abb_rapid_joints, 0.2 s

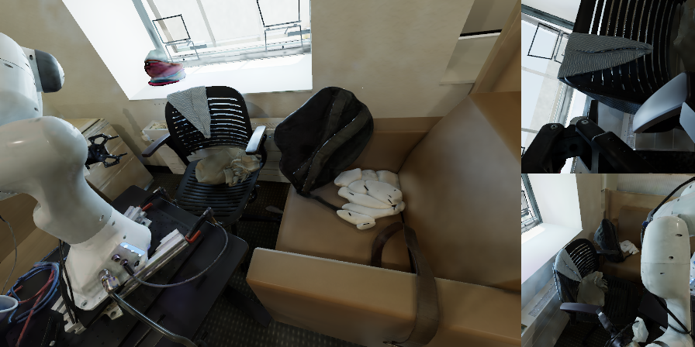R joints 53 61 37 -103 -94 69 50, 291 471 59, 91 -37 -17, -27 -23 -94, 77. Camera 30 -551 533, 51 48 -71, 52 -83 -19
MoveAbsJ [52.9,60.7,37.0,-103.1,-93.8,68.6,49.5], vmax, fine, tool0;
g_MoveTo 77.1;

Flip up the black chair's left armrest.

MoveAbsJ [57.2,66.9,34.0,-96.2,-95.7,67.5,47.1], vmax, fine, tool0;
g_MoveTo 77.2;
